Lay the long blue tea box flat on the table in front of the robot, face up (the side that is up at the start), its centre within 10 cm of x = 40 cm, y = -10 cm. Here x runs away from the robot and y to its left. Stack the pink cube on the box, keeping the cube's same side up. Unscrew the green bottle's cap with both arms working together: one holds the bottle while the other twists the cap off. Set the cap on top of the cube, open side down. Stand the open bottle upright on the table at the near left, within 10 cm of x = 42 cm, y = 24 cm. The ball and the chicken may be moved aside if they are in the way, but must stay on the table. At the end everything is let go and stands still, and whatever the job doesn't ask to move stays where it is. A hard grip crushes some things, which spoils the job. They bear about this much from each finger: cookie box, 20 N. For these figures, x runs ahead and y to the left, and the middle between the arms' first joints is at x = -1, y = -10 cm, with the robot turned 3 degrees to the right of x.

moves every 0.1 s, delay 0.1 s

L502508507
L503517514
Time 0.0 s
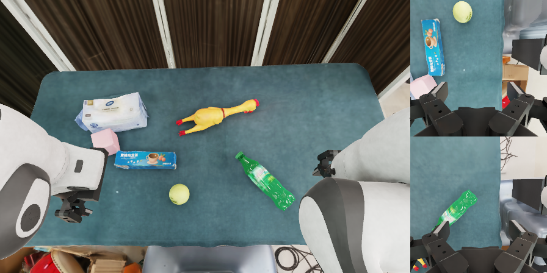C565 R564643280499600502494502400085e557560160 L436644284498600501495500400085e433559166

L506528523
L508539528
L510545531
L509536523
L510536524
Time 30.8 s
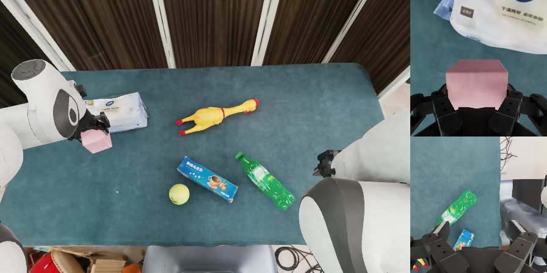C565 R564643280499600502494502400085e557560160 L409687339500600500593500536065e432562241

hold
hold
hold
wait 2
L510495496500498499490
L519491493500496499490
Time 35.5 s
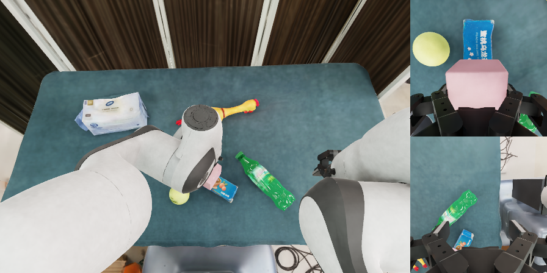C565 R564643280499600502494502400085e557560160 L500693309500600497553502585065e452559230

L502510498
L502508497
L502505497
L502503497
L502502498
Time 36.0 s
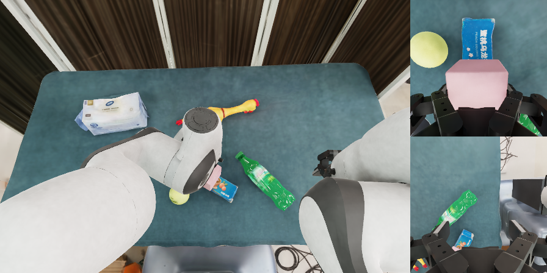C565 R564643280499600502494502400085e557560160 L500695309500600497553502585065e453560231

L502501498
L501501497
L500500498
L499499499
L498499498
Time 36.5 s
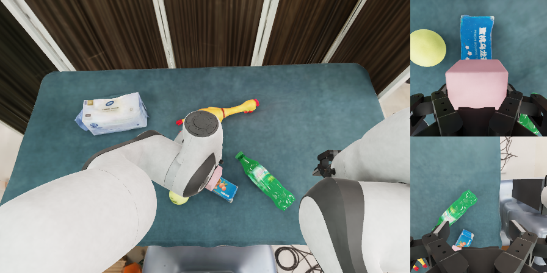C565 R564643280499600502494502400085e557560160 L501696309501600499553500585065e453560231

L498499499
L499499499
L499499499
L499499499
hold
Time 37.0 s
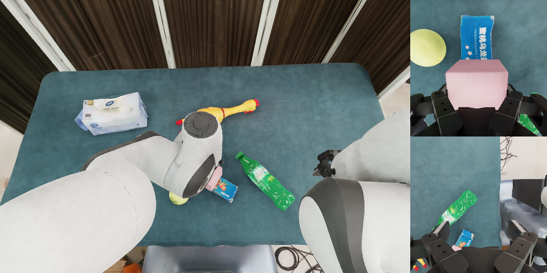C565 R564643280499600502494502400085e557560160 L501696309502600499553500585065e453560231

hold
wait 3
L499499500499500500520
L499499500499500500520
L500499500499500500520
L500499500499500500513
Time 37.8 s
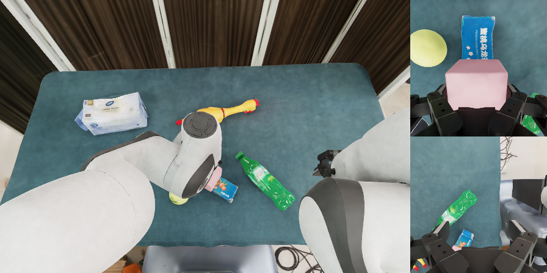C565 R564643280499600502494502400085e557560160 L500696308502600499552500585082e452560231

L500497499
L500495499
L500485499
L499475499
L500455498
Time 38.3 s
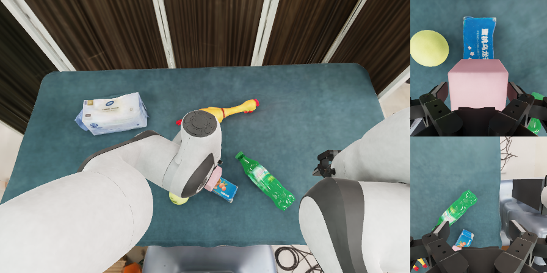C565 R564643280499600502494502400085e557560160 L500694308501600498552501585085e451559229

L502439498500501499500
L517448500499503497500
L532464502498505496500
L545483503496507495500
L541498503495507496500
